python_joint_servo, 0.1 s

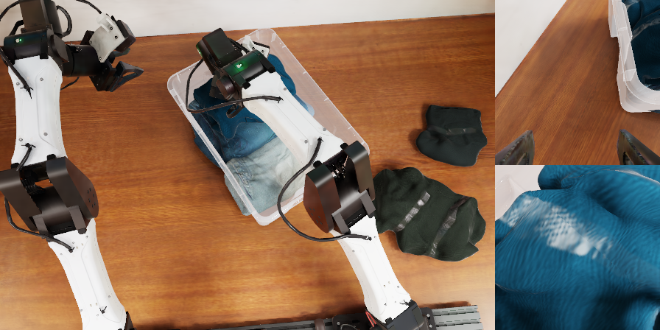R joints 30 142 135 -61 21 48, 519 -19 104, 46 -13 -88, -36 -93 -5, 93. L joints 8 140 140 -65 45 63, 564 221 176, 39 -65 -65, -88 -46 -7, 56. Camera 39 20 903, 35 -3 -94, -8 -100 0
right.servo_j([0.522, 2.481, 2.353, -1.067, 0.360, 0.833])
right.gripper.move(0.093)
left.servo_j([0.147, 2.445, 2.450, -1.138, 0.778, 1.108])
left.gripper.move(0.056)

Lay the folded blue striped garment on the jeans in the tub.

right.servo_j([0.556, 2.405, 2.374, -1.172, 0.358, 0.865])
right.gripper.move(0.094)
left.gripper.move(0.055)
